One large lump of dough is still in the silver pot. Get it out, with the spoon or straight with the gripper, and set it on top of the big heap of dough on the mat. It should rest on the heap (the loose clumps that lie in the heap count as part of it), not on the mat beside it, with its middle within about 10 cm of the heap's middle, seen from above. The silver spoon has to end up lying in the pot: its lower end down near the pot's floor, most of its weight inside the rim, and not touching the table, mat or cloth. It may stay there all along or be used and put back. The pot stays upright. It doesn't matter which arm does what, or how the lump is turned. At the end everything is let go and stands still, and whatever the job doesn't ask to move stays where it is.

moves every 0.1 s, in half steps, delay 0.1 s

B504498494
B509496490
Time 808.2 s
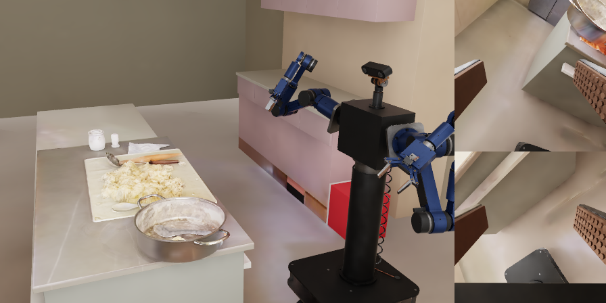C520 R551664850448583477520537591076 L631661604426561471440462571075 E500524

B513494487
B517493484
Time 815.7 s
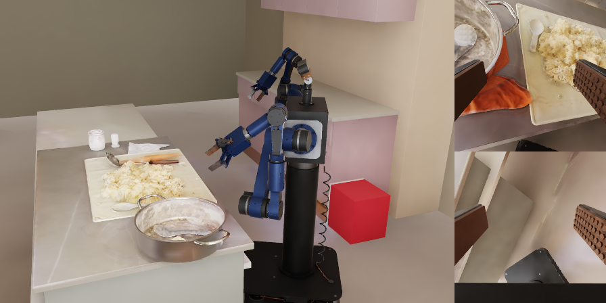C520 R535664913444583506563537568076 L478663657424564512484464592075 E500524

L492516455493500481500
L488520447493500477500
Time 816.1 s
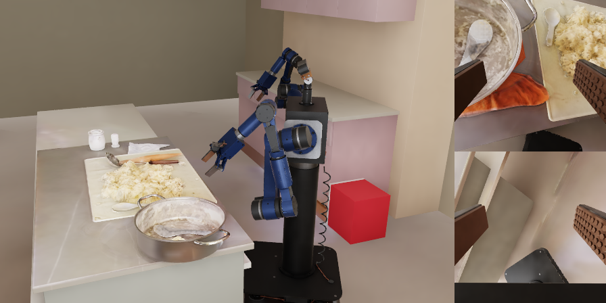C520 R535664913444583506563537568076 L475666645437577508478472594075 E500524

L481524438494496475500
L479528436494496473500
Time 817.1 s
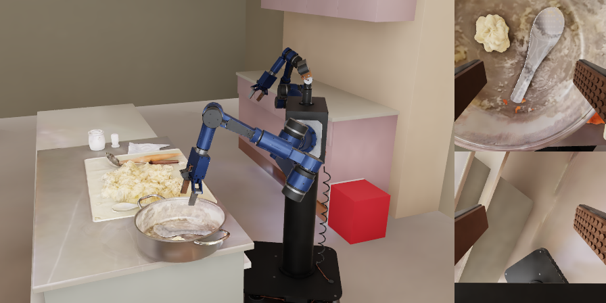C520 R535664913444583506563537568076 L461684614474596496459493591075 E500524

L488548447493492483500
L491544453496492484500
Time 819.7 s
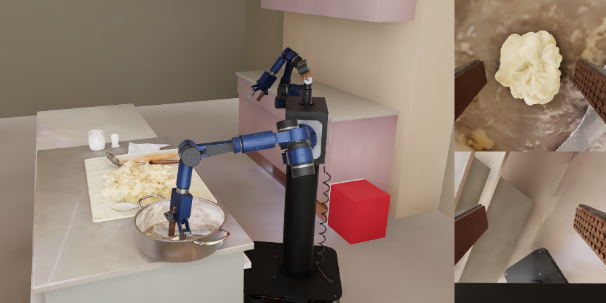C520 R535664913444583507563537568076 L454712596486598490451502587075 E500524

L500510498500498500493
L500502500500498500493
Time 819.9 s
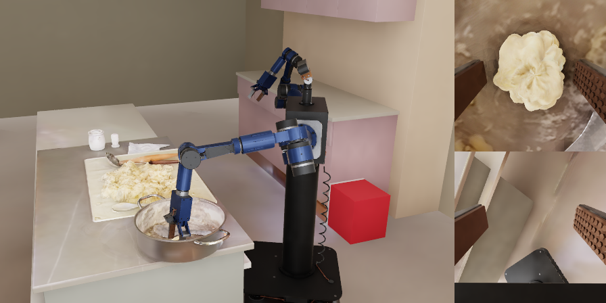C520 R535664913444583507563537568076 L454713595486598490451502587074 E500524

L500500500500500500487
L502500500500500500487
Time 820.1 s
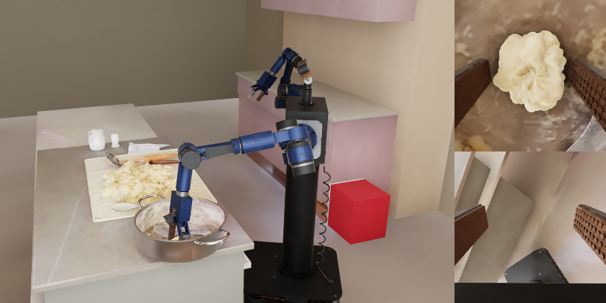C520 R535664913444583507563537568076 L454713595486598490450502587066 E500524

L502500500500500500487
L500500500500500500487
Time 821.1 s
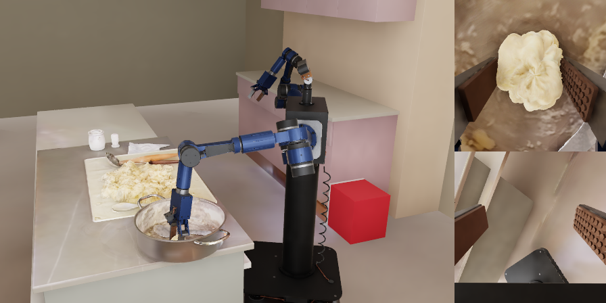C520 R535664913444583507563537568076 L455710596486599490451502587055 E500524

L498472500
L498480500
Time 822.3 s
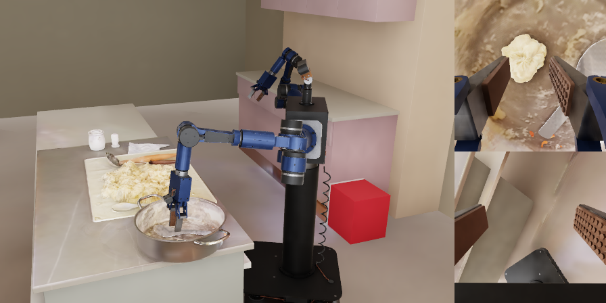C520 R535664913444583506563537568076 L454694596487599490450502587032 E500524

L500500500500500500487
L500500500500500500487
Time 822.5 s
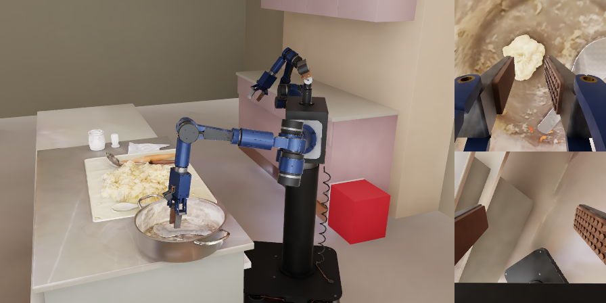C520 R535664913444583507563537568076 L454693597486598490451502587022 E500524

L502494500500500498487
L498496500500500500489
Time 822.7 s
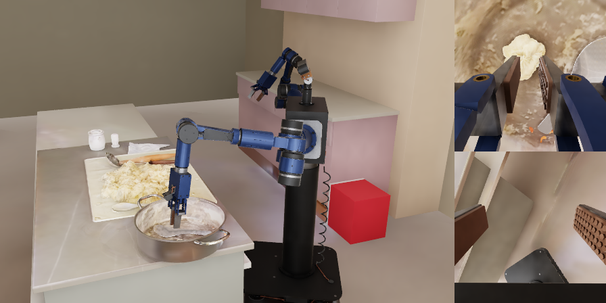C520 R535664913444583506563537568076 L454693596487599490450503587013 E500524

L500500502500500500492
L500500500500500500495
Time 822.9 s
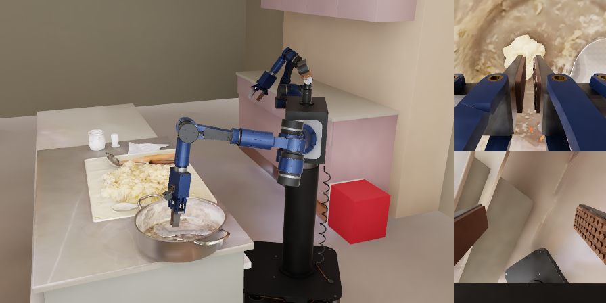C520 R535664913444583506563537568076 L454693596487599490450503587001 E500524

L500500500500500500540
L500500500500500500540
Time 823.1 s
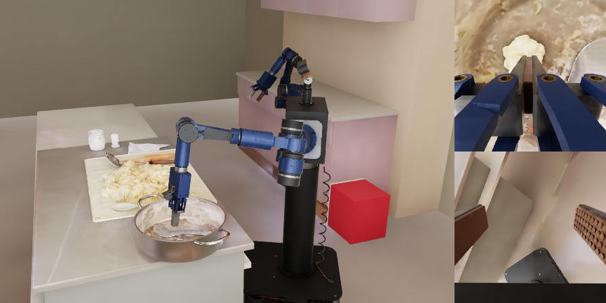C520 R535664913444583506563537568076 L454693596487599490450503587009 E500524

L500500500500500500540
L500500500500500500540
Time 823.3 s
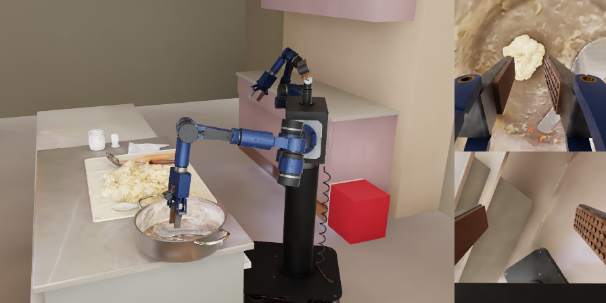C520 R535664913444583506563537568076 L454693596487599490450503587041 E500524

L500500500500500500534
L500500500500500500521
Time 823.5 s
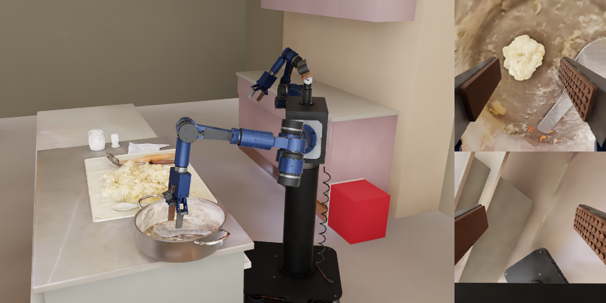C520 R535664913444583506563537568076 L454693597487599490450503587068 E500524

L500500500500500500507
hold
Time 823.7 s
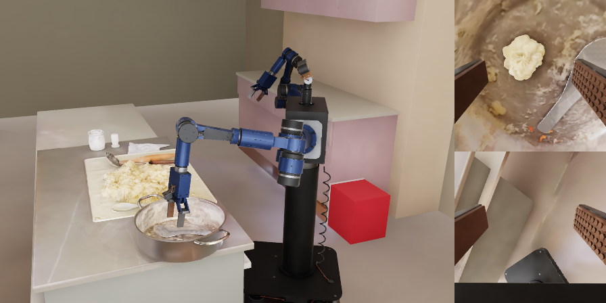C520 R535664913444583506563537568076 L454693597487599490450503587074 E500524

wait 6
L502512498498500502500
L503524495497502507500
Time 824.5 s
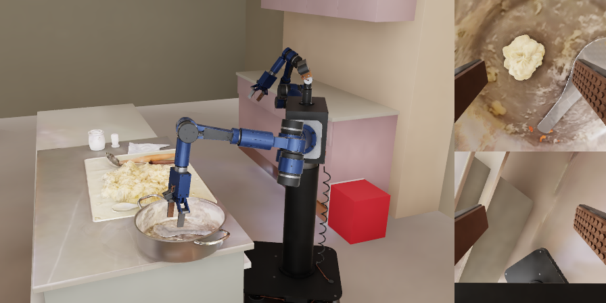C520 R535664913444583507563537568076 L454693597486598489451502587074 E500524

L509528495495502507500
L511528494495502505500
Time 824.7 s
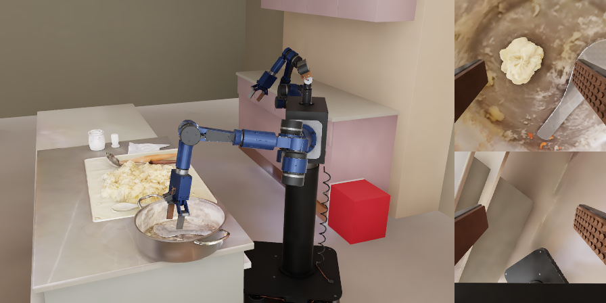C520 R535664913444583507563537568076 L454696596483598488451502587074 E500524

L507524495
L505524493497500505500
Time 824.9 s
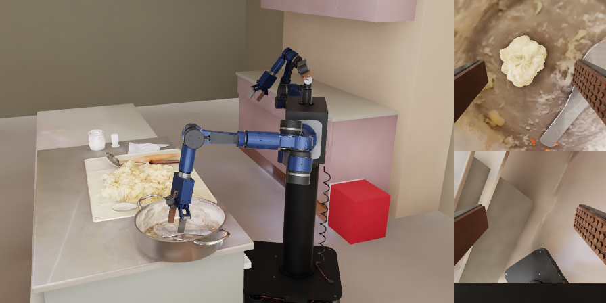C520 R535664913444583507563537568076 L455699596481597487452503588074 E500524

L505526493495502507500
L507528495495502505500
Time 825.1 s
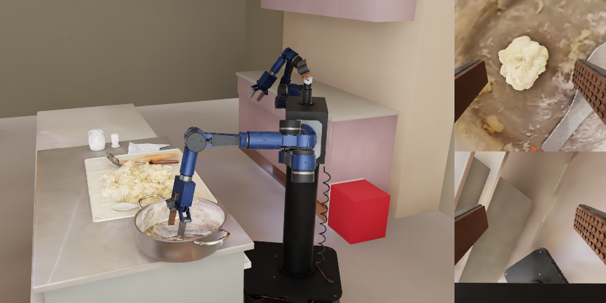C520 R536664913444583507563537568076 L455701595478596485453503588074 E500524

L505526495497502505500
L503528493
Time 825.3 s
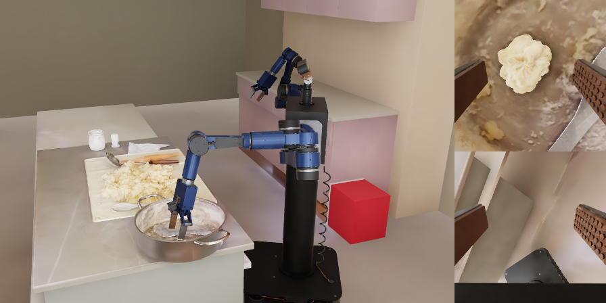C520 R536664913444583507563537568076 L455704595476596484453503588074 E500524

L501528492
L499524494
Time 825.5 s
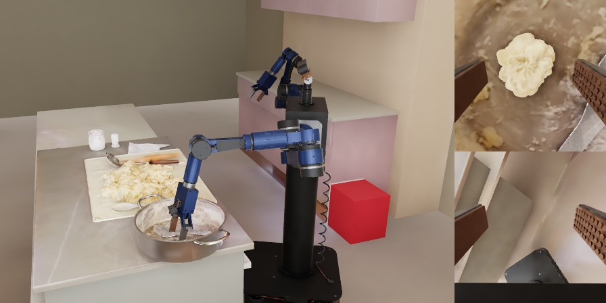C520 R536664913444583507563537568076 L455707594476596484453503588074 E500524

L497524494
L495526495
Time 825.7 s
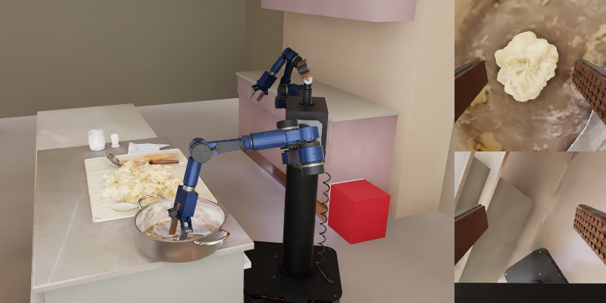C520 R535664913444583507563537568076 L454710594476596484453503588074 E500524

L497522496
L497520496
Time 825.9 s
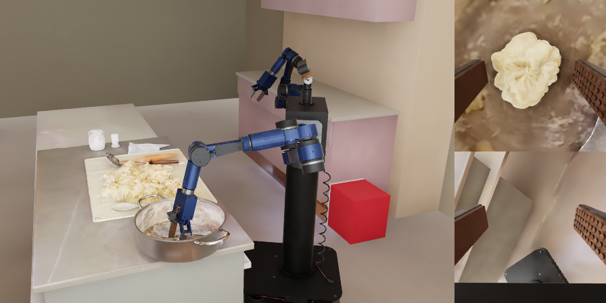C520 R535664913444583507563537568076 L454712593476596484453503588074 E500524

L498510498498500500493
L500504500498500500493
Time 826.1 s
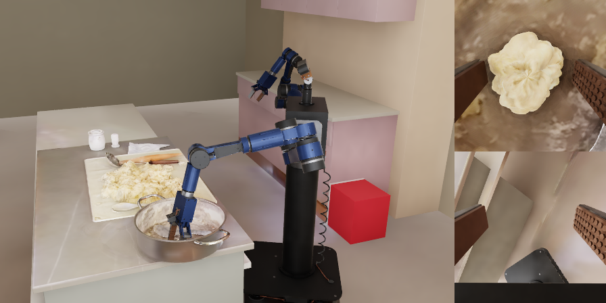C520 R536664913444583507563537568076 L454713593476596483453504588073 E500524

L500500500500500500487
L500500500500500500487
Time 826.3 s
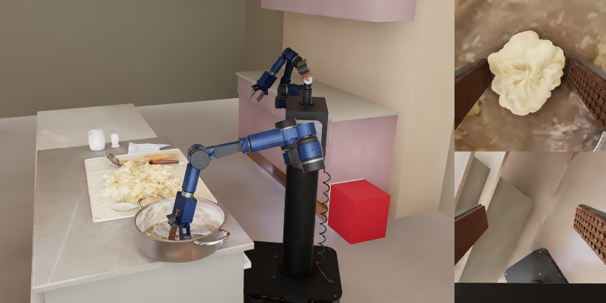C520 R535664913444583507563537568076 L454714593476596483453504588065 E500524

L500500500500500500487
L500500500500500500487
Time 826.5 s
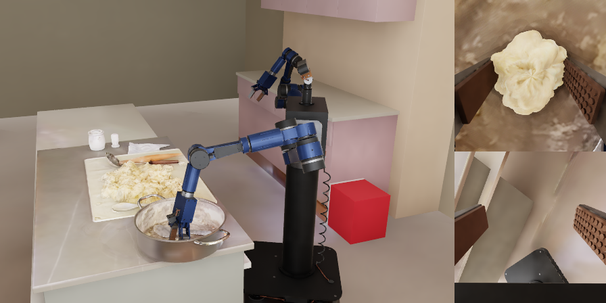C520 R536664913444583507563537568076 L454714593476596483453504588056 E500524

L500500500500500500487
L500500500500500500487
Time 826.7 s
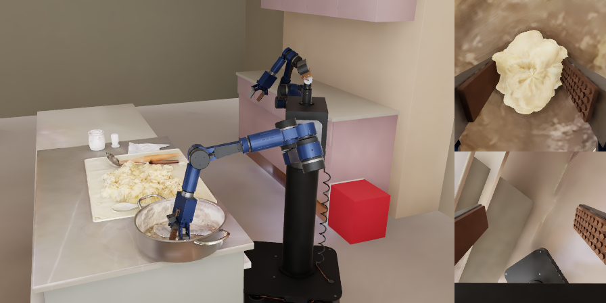C520 R536664913444583507563537568076 L454714593476596483453504588055 E500524

L500500500500500500493
L500500500500500500493
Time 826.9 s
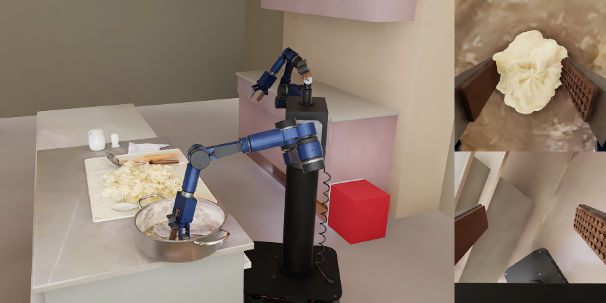C520 R535664913444583507563537568076 L454714593476596483453504588054 E500524

L500488500500500500493
L500476500
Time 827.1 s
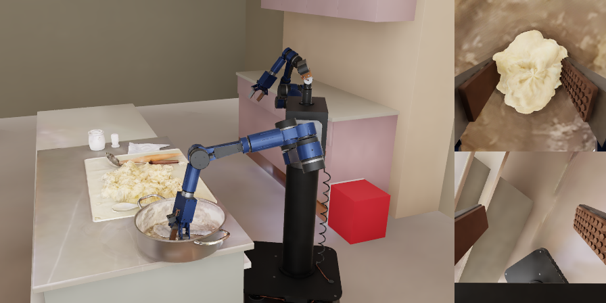C520 R536664913444583507563537568076 L454713593477596483453504588054 E500524

L498472500
L498472500500500500487
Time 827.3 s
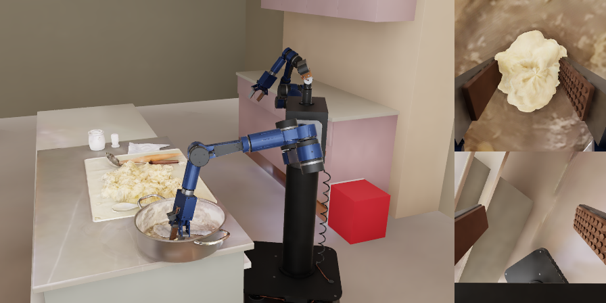C520 R535664913444583507563537568076 L454710593477596483453504588052 E500524

L498472500500500500493
L496482501500500502493
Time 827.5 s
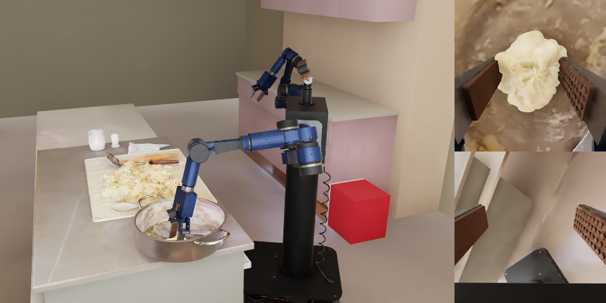C520 R535664913444583507563537568076 L454707593477596483453505588052 E500524

L496484503500500502493
L500476502
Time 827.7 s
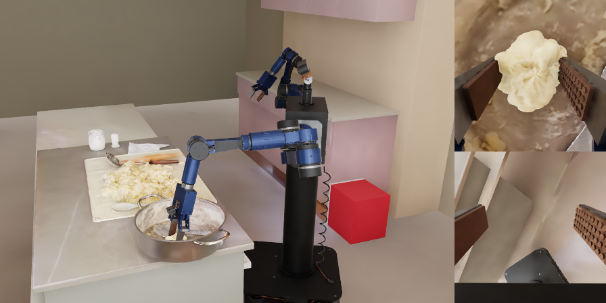C520 R535664913444583507563537568076 L454705593477596483453504588052 E500524

L498472502
L496470503
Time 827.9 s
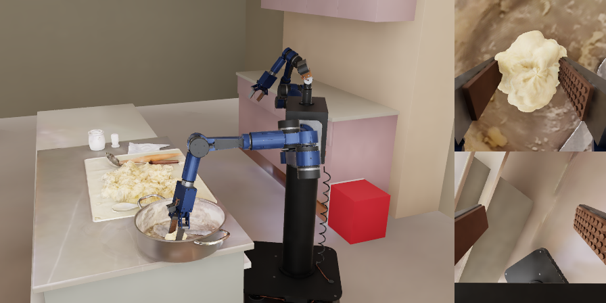C520 R535664913444583507563537568076 L454703593477596483453504588052 E500524

L496472503
L496482501
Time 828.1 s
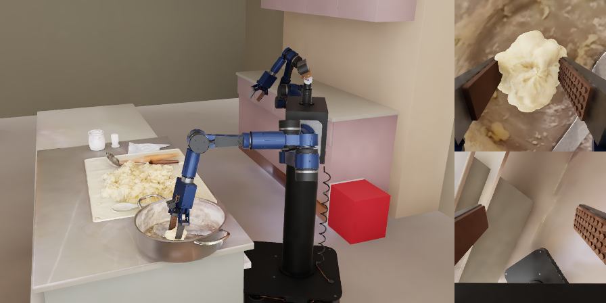C520 R535664913444583507563537568076 L454699593477596483453504588052 E500524

L496482503
L499476504
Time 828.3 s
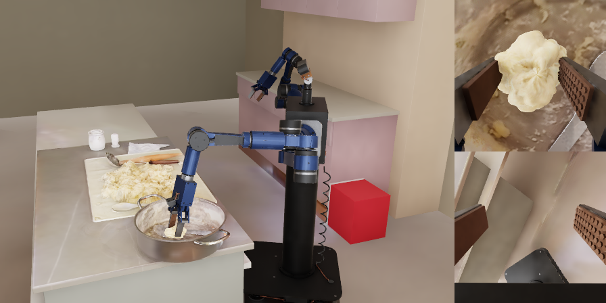C520 R535664913444583507563537568076 L454698593477596483453504588052 E500524

L495474507
L495472507
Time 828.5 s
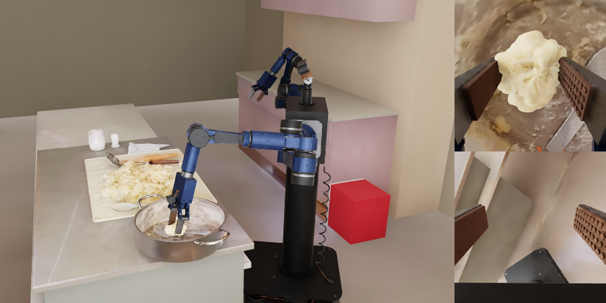C520 R535664913444583507563537568076 L454695594477596483453504588052 E500524

L495472507
L496482503
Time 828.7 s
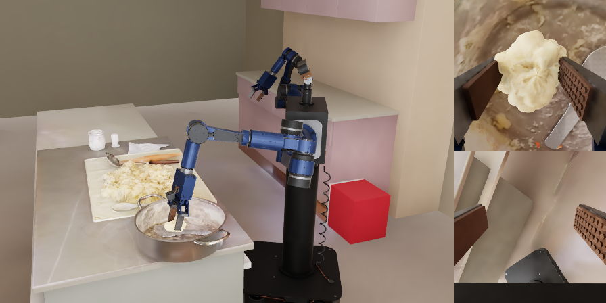C520 R535664913444583507563537568076 L454692595477596483453504588052 E500524

L497482505
L497476507
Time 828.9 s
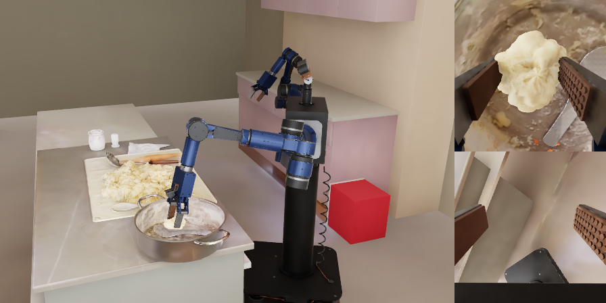C520 R535664913444583507563537568076 L453690595477596483453504588052 E500524

L495472507
L495474507
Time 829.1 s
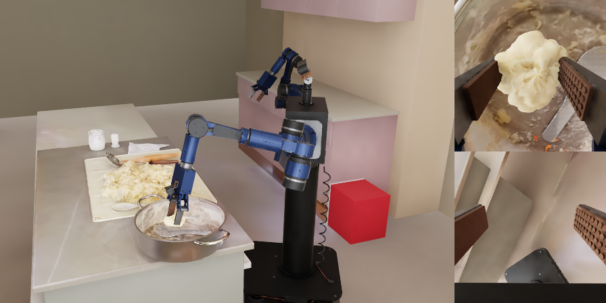C520 R535664913444583507563537568076 L453687595477596483453504588052 E500524

L495474507
L497482505
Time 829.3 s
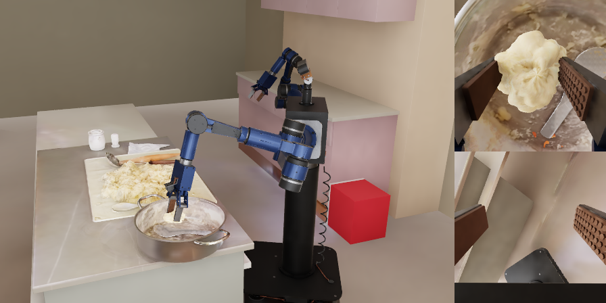C520 R535664913444583507563537568076 L453684596476596483453504588052 E500524

L496494503
hold
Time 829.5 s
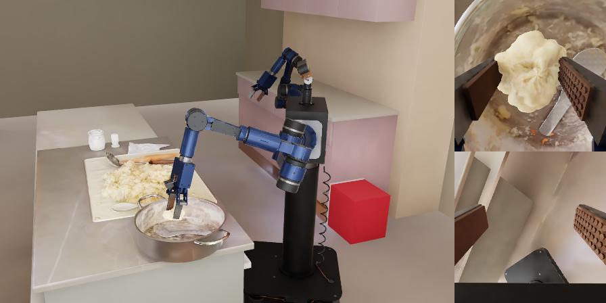C520 R535664913444583507563537568076 L453684596476596483453504588052 E500524

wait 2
L495498505
L477496520500504500490
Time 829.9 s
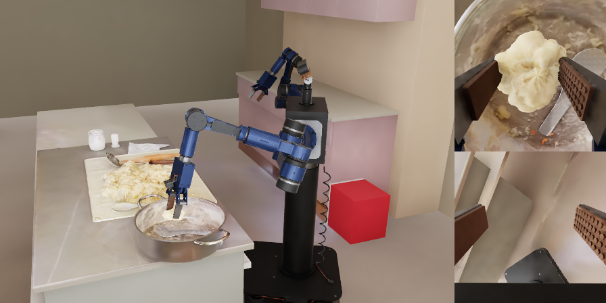C520 R535664913444583507563537568076 L452684597476596483453504588052 E500524

L451494537500510500490
L428492559498516500490
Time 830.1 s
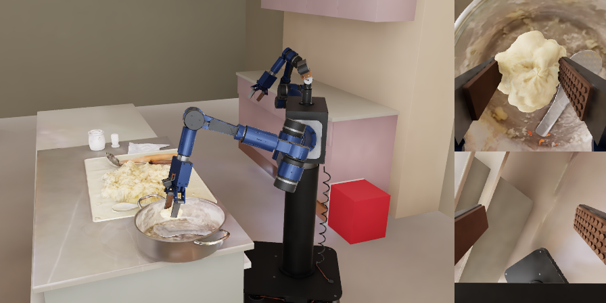C520 R535664913444583506563537568076 L447683600475596484456504590052 E500524

L411490583496520501490
L402492605498522500490
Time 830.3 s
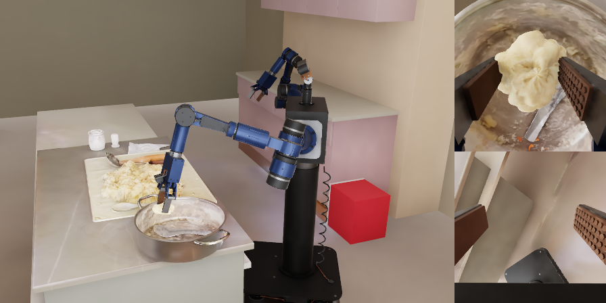C520 R535664913444583506563537568076 L438681609474595484462505592052 E500524

L395496628498526500490
L397502644498528500490
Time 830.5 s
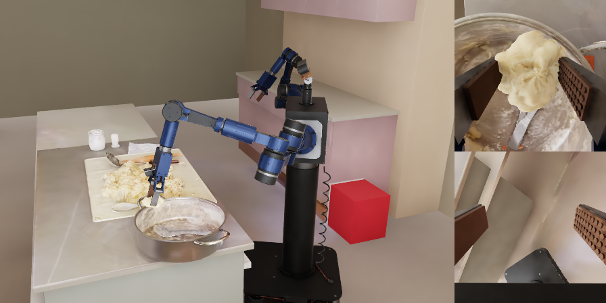C520 R535664913444583506563537568076 L427681621472595486471505595052 E500524

L401510668498530500490
L409516683498530500490
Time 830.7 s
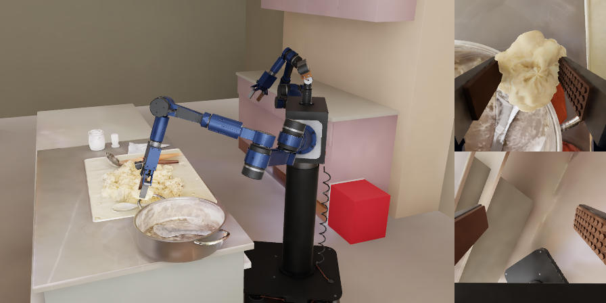C520 R535664913444583506563537568076 L416681639470595489481506598052 E500524

L425524695500530500490
L441530694500528498490
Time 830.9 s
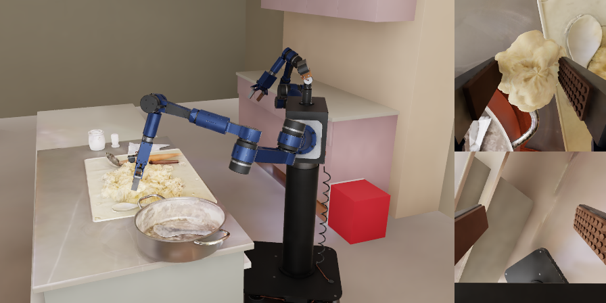C520 R535664913444583506563537568076 L407683659469595492492506600052 E500524

L457534692500528498490
L474538686502526498490
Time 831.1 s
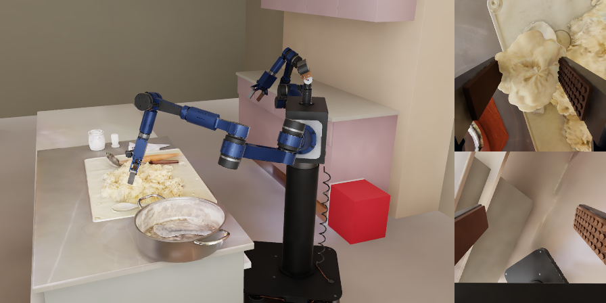C520 R535664913444583507563537568076 L402687680469595495503506600052 E500524

L488538669502524498490
L497536650502520498490
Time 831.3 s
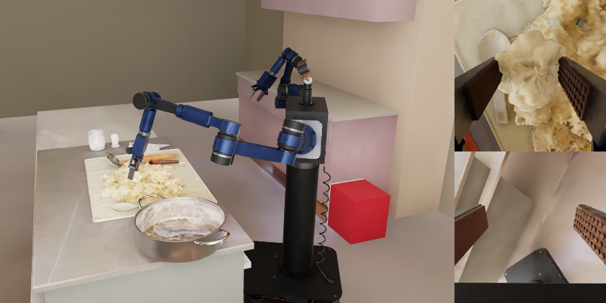C520 R535664913444583507563537568076 L400691699469595499511505599052 E500524

L505532620500516498490
L509526588500512498490
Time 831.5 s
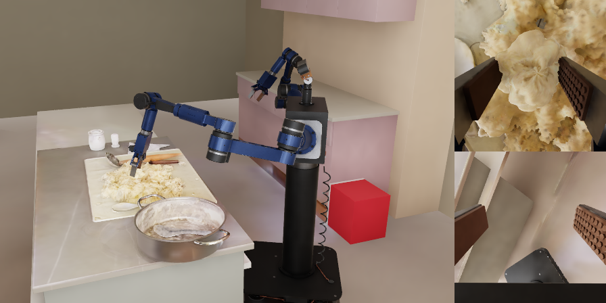C520 R535664913444583507563537568076 L400694712470595501518505598052 E500524

L507514551500508498490
L503506520
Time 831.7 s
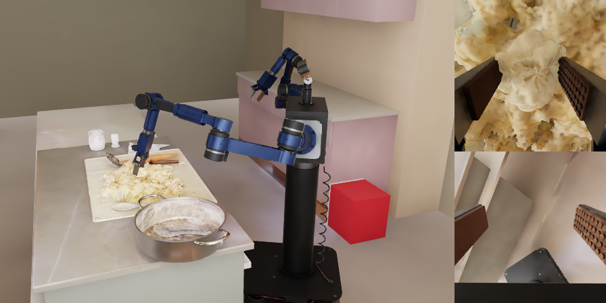C520 R536664913444583507563537568076 L401696719471596502521505598051 E500524

L501502504
hold
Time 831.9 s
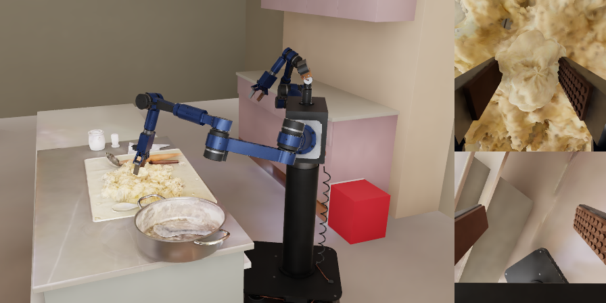C520 R536664913444583507563537568076 L401696719471596502521505598051 E500524

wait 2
L498506500
L496512501
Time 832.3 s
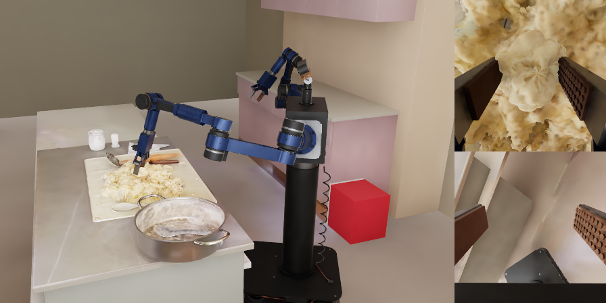C520 R536664913444583507563537568076 L401696719471596502521505598051 E500524

L496512501
L496510501
